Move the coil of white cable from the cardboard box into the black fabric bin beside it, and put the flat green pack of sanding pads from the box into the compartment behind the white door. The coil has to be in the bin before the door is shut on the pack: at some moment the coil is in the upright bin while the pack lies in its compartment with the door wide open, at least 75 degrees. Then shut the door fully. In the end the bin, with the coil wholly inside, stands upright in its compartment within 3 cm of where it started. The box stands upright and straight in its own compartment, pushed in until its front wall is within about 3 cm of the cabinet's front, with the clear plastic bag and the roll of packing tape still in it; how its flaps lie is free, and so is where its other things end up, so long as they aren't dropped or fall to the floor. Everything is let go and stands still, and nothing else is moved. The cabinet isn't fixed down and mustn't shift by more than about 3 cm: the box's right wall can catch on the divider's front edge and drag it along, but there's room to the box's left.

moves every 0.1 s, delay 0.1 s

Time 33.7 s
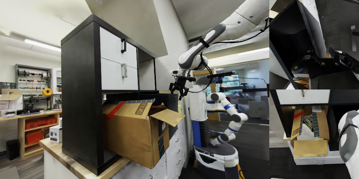C497 R578513449476592531553539425072e641428324

R501446479505499503470
R489438472506498505474
R476450466504499504474
R467467463502500503490
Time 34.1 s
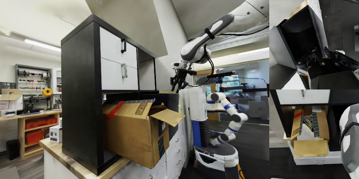C497 R577500448472589535553545428037e645426318

R463482465501500502500
R475495475
R476498477
R476496477500502500500
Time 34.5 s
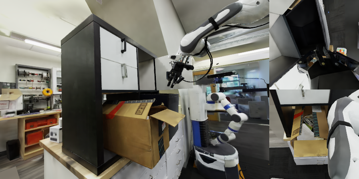C497 R566490438467588535552548430027e648426314

R469492473
R477493478
R475490477501501501500
R474489476
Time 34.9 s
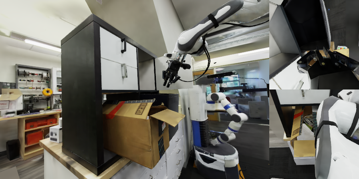C497 R557489432466588535552548429027e647426313

R470488473501501502500
R477490478
R476493477
R475496476501502501500
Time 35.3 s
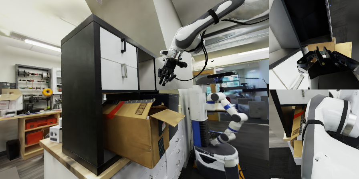C497 R547487426463587534551549429027e646426312

R469497473
R476497479
R475501479501501501474
R474506479501501502474
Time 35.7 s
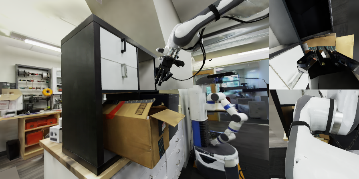C497 R539486418462587533551549429027e646426311

R469510476501501502474
R475510481502501502490
R474517480502501501500
R474522480502500501500
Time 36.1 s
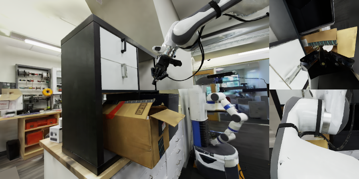C497 R531487411460586531551549429001e645426311

R473525478501500501500
R478522482
R480520484
R483517487502501502500
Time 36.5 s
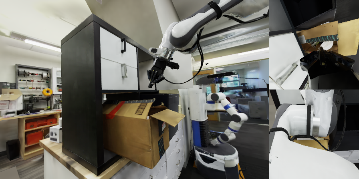C497 R523493404459586529552549429001e642426311

R485515488
R486515489
R489513490
R490512492
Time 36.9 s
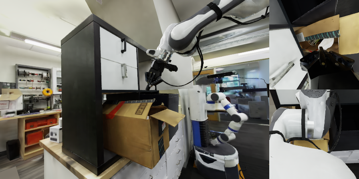C497 R520495401458586529551549430001e641426312

R491510493
R491510494502501501500
R491510494
R492510494
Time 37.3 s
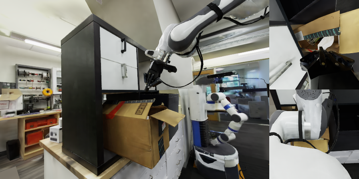C497 R517497398457586529551549430001e640426312

R493509495
R495507497
R497506498
R497505499
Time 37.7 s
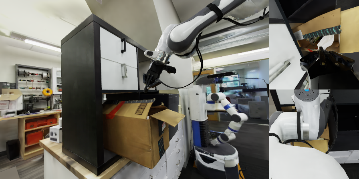C497 R516499397457586528551549430001e639426312

R497505499
R498505499
R498505499
R499504500
